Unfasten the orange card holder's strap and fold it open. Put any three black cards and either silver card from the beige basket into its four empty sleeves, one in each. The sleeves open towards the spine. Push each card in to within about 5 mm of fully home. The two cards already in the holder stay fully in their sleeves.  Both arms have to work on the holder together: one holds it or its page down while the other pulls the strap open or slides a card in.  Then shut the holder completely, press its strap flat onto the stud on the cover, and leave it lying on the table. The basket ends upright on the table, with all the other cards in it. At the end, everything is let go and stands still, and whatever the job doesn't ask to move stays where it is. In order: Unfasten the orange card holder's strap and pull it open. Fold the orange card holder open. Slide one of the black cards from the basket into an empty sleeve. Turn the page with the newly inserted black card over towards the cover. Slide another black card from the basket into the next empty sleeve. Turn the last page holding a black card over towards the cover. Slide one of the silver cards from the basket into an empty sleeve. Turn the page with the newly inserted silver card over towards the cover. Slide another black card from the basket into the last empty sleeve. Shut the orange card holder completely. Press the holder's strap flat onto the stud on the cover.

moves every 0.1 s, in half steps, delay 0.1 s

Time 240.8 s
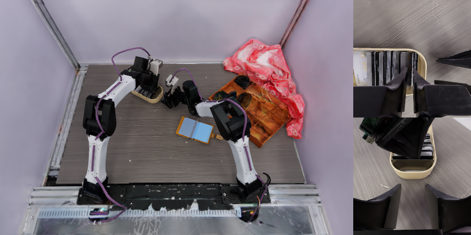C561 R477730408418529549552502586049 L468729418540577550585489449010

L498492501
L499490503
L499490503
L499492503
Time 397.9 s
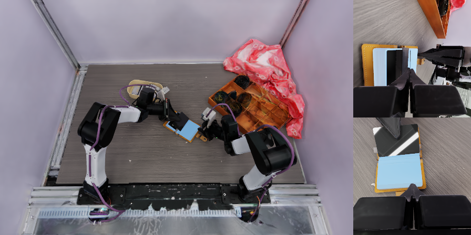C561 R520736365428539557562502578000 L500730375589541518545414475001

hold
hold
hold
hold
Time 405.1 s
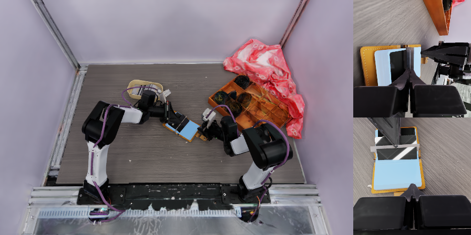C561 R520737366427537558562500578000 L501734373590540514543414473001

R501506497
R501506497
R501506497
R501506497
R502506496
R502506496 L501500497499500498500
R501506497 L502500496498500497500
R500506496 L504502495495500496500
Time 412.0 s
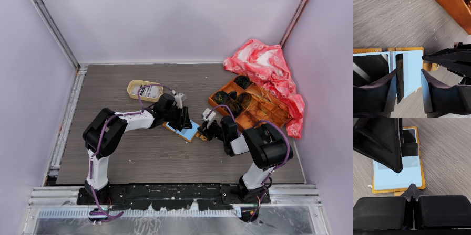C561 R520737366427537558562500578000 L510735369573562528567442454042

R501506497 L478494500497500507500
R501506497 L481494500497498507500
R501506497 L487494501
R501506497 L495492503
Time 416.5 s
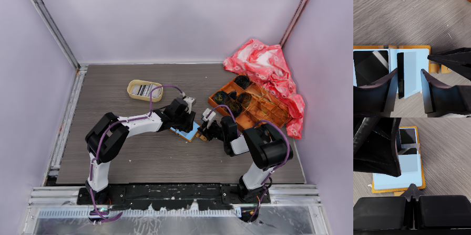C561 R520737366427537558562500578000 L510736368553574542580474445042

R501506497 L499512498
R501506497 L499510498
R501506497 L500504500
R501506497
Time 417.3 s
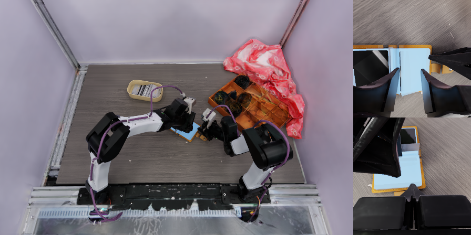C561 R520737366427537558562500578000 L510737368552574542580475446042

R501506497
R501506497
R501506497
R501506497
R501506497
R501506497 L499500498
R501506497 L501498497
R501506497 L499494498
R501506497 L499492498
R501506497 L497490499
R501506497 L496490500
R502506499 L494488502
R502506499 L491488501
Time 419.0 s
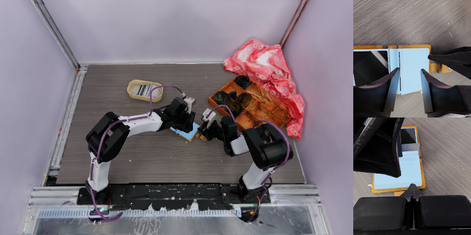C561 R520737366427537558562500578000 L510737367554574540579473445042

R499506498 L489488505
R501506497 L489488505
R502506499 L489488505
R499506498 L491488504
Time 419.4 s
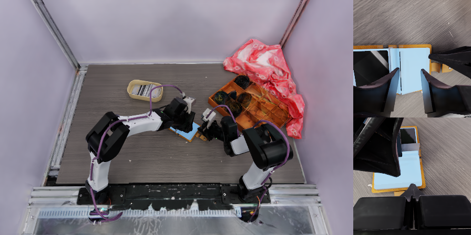C561 R520737366427537558563500578000 L509737368553575540579473445042

R499506498 L492488503
R499504498 L495488503
R500504500 L495488503
R499506498 L498488504
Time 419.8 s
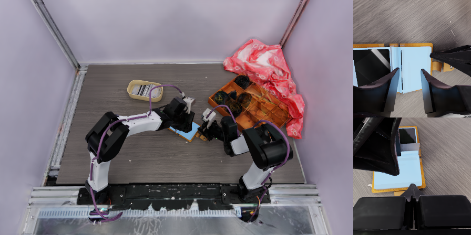C561 R520737366427537558563500578000 L508737367552576539579474445042

R499506498 L502488506506498498500
R502506499 L504490507505498497500
R500504500 L505492504
R499504498 L505496504
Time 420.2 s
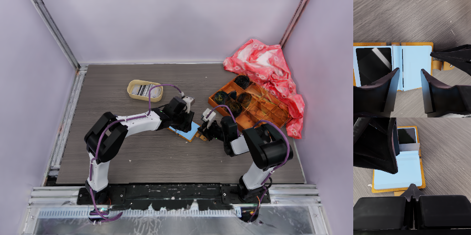C561 R520737366427537558563500578000 L508736367552576540580474445042

R499506498 L506498501
R499504498 L506500501
R499504498 L506500501
R500506500
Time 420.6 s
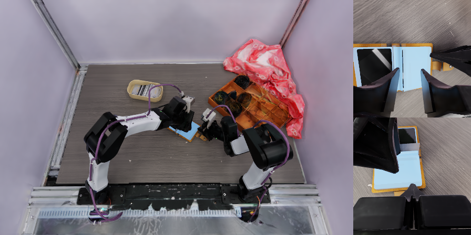C561 R520737366427537558563500578000 L508736368552575541580474445042

R499506498
R499504498
R500504500 L501504497
R500506500
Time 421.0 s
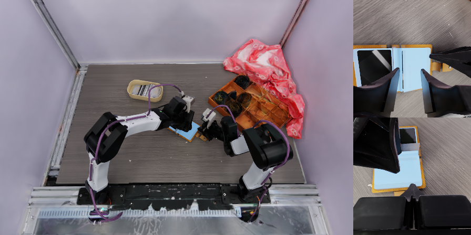C561 R520737366427537558563500578000 L508736368553574541579474445042

R499496498500498500490
R499488498
R499482498
R498474501
R508468490500498496500 L502500499502498506507
R516462477500498493500 L505500497505498511507
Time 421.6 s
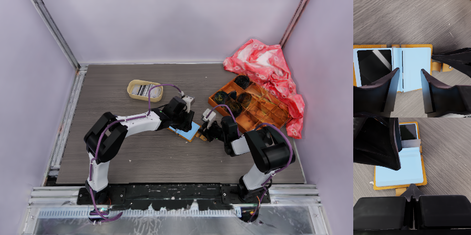C561 R521738363429542556563503578000 L508736368553574541579474445044

R522458471502498492500 L506498498508496516511
R523460473505496492500 L511498495508498519506
R519460492511496495500 L511498495506498517500
R515458505515496497500 L506504498504498517506
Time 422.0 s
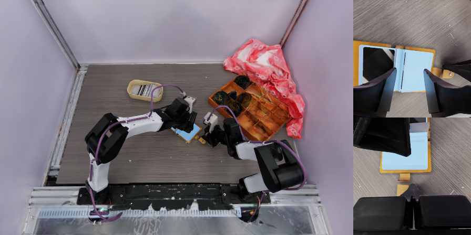C561 R526738354432552551563508577000 L510734368549574546581480445054

R509458511518496498500 L501512497502498518506
R508458512521494499500 L500518496501498516505
R505458516522496500500 L501520494501498516500
R505458518522496500500 L500524493498500516500
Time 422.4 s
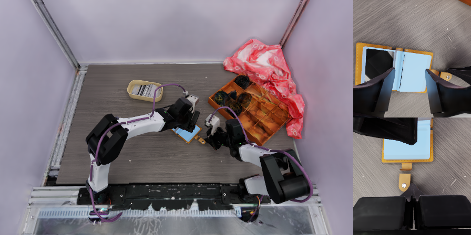C561 R529738350433556549563508577000 L510732368545575549583485446060

R501458523523496502500 L500524493498500516500
R499458527524496504500 L504526495499500517506
R496458534527496504500 L505530492502498522506
R494458535527496504500 L505534492503498527500
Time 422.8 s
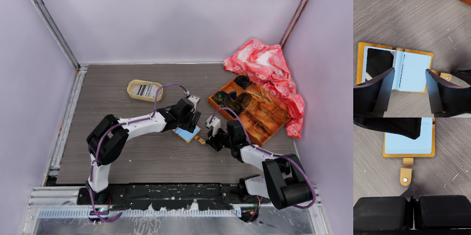C561 R529738349434558548563508577000 L511732369542575551584489447066

R492456536525498505500 L503534493504498528500
R493456538525498505500 L497532495502498525500
R492458536525498505500 L492530498500498519500
R492458536525498505500 L489528498498500516500
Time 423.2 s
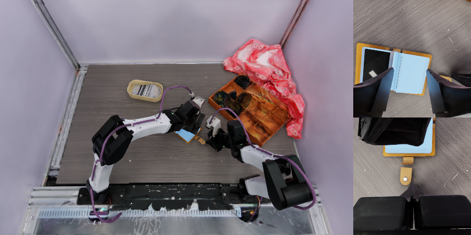C561 R530738349434558548563508577000 L512733368537576553585496448066

R490458535525498505500 L492528498497500514500
R490460535523498506500 L493528497497502514500
R490464533520498506500 L495524496498502511500
R491472527515498505500 L496516493498502508500
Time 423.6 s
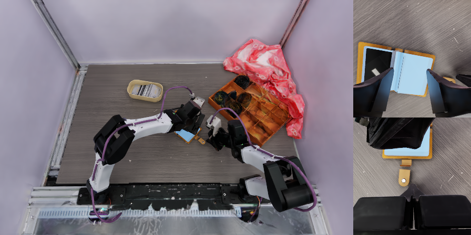C561 R530736351433555551562504578000 L511736368533578553585499448066

R491476520512498504500 L500504496
R493482514508498505500
R493486512505498504500 L504496502
R495490508
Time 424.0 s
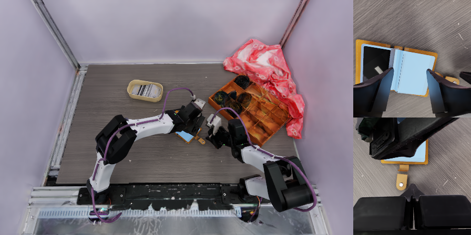C561 R529734353432551553562501579000 L511736368532579552585501447066

R498494504
hold
hold
R501504497
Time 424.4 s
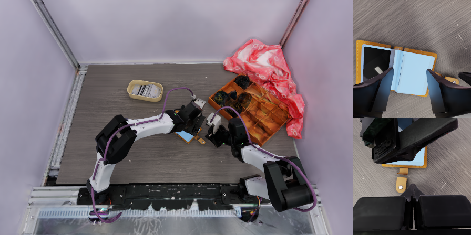C561 R529733354432550553561500579000 L511736368532579552585501447066

R501504497
R502504499
R502504499
R501504497
R501504497
R501506497
R501506497
R501504497
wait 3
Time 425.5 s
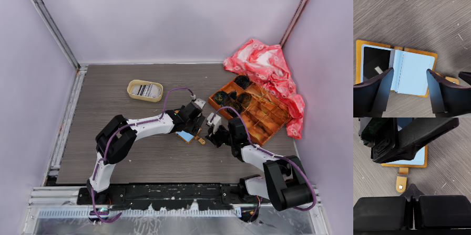C561 R529733353432551552561501579000 L511736368532579552585501447066

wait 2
L501500497499506498500
L501500494499510498500
L501502490499514498500
L501502487499518498500
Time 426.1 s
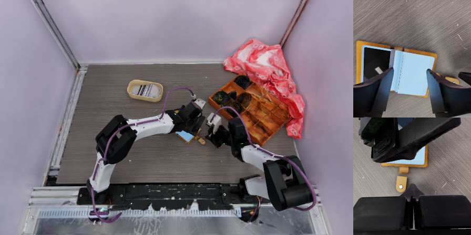C561 R529734353432551552561501579000 L511736368533579553584501446066

L499504484497520499500
L497502481497522499500
L497502485499518498500
L497504488499512498500
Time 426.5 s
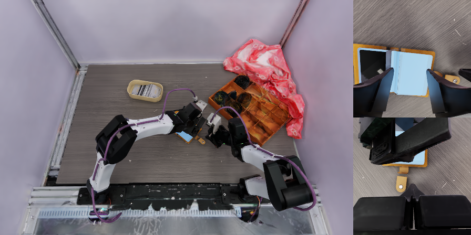C561 R529734353432551552561501579000 L511738366536579549579502439066

L497498492500508496500
L496498491498506497500
L495498492498504497500
L496494493
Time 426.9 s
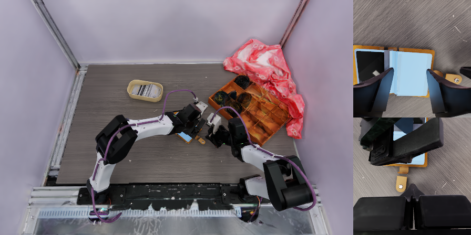C561 R529733353432551552561501579000 L512738366537579549578502438066

L496492493
L496494493
L496492493
L498492494
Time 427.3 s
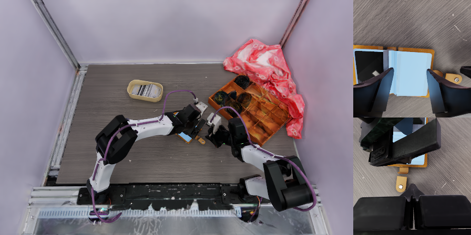C561 R529733353432551552561501579000 L512739366538579549578501437066

L498492494
L498492497
L497490499
L498492501
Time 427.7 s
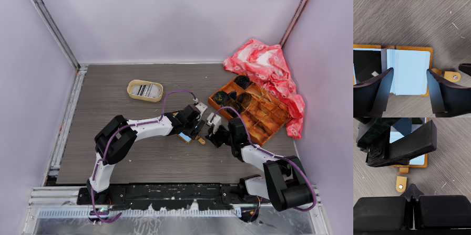C561 R529733353432551552561501579000 L512739365539579547577500436066

L498494501
hold
hold
hold
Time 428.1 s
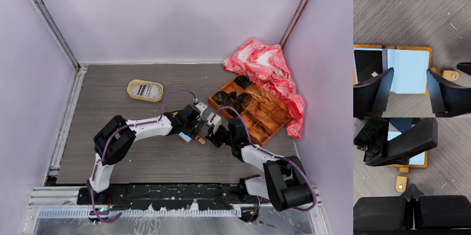C561 R529733353432551552561501579000 L512738365539579547577500436066

hold
hold
hold
hold
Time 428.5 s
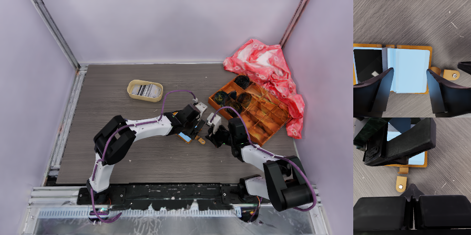C561 R529733353432551552561501579000 L511738364539579547577500436066

L499500503
L499504503
L499506503
L498508504
L498508504
L498510504
L498512504
L498512504
L498512504
L499512506
L499512506502500499495
L499510506500500500495
L499510503500500500494
L502506503
L501506502
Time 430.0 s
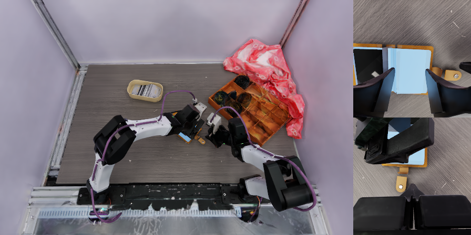C561 R529733353432551552561501579000 L511738365539579547577500436060

L501506502
L500506500
L500508500
L500508500498500501495
L500508500498500501495
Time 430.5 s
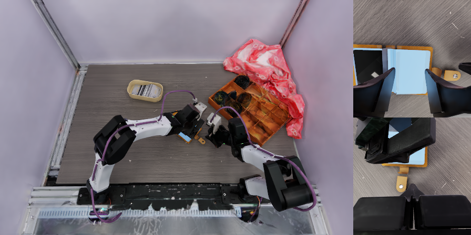C561 R529733353432551552561501579000 L511738365540579547577500436058

L500508500498500501494
L497506499499500503494
L498506501499500503495
L498506501499500503495
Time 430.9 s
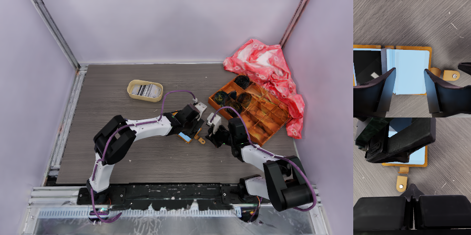C561 R529733353432551552561501579000 L512738365540579547577499436056

L498506501499500503507
L498506501
L498506501
L497506499
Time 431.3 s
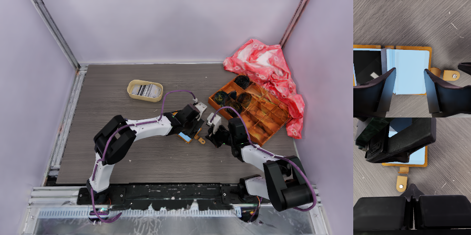C561 R529733353432551552561501579000 L512738365540579547577500436056

L498506501
L498504501
L498504501
L498504501
L497504499
L497504499
L497504499
L497504499
L497504499
L497504499
L497504499
R500500500500500500507 L497502502497500495500
L497500502491500489500
L497498502486500483500
L496496500483500478500
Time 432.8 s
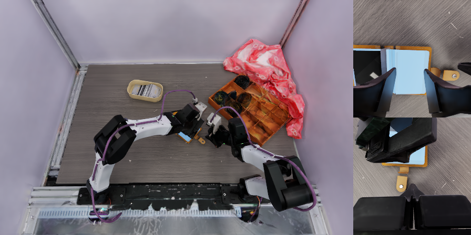C561 R529733353432551552561501579000 L512739365542579545576496435055

L496492500482498476500
L494490502479496475500
L494490502478496474500
L494488502477496472500
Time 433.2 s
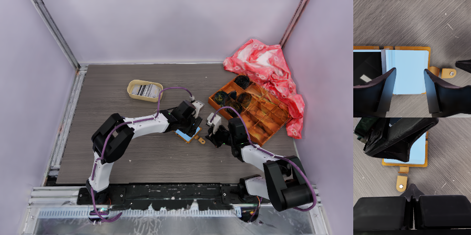C561 R529733353432551552561501579000 L512738365549578538575485435055

L494488502477494472500
L494488502477494472500
L494488502478494474500
L494488502478494474500
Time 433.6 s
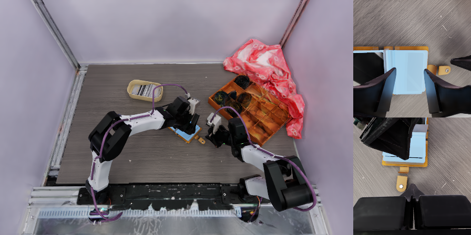C561 R529733353432551552561501579000 L512737365558576530572470437055

R490500499 L492488503479492475500
R482500498 L492488503479492475500
R475500497 L492488503479492475500
R470500498 L492488503479492475500
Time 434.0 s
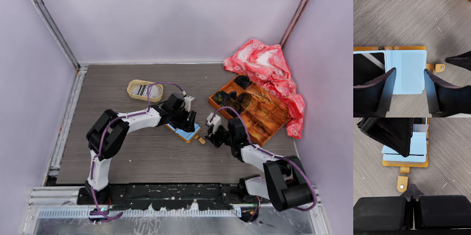C561 R527733353432551552561501579000 L511736366566572524568457441055

R469500501 L491490501479494475500
R471502502 L491488501478494476500
R472504501 L493488500479496478500
R476504504 L493490500481496481500
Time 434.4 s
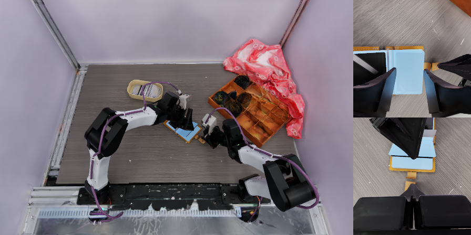C561 R523733352431551551560501580000 L511735366573566519564445446055

R480502506 L494490499484496482500
R480502506 L494490499485496484500
R479502504 L494490499485496484500
R478502502500500500500 L494490499483496485500
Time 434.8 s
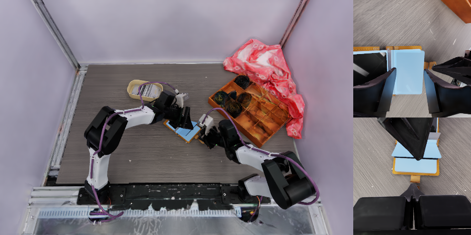C561 R520733352432551552561501579000 L511734366577562515560437450055

R484500505 L494490499487496487500
R490500507 L494492499490496492500
R493502504 L496492498492496495500
R494504502 L496492498494496499500
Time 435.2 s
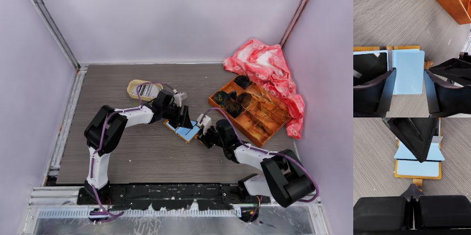C561 R519733352431551552561501579000 L510734367580559513557433453055

R496504500 L496492498
R496504500 L494494499
R496504500 L494494499
L496494498
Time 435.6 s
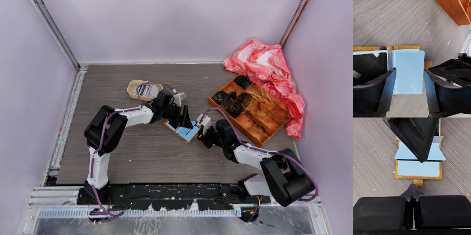C561 R518733352432551552561501579000 L510734367580559514558432454055

L496494498
L496494498
L496494498
L496494498
